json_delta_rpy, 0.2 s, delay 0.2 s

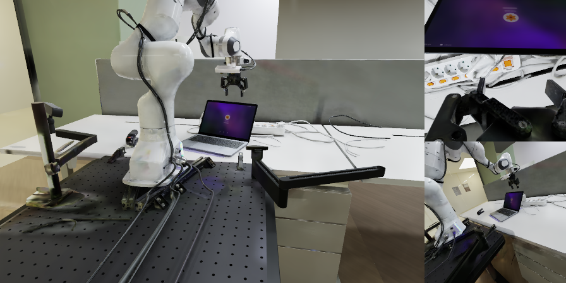R 699 -169 211, 12 -4 -99, 32 95 0, 84. Camera -780 -333 438, 93 18 -31, 19 -98 0

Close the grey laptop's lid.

{"arm": {"position": {"x": 0.7, "y": -1.0, "z": -19.0}}}
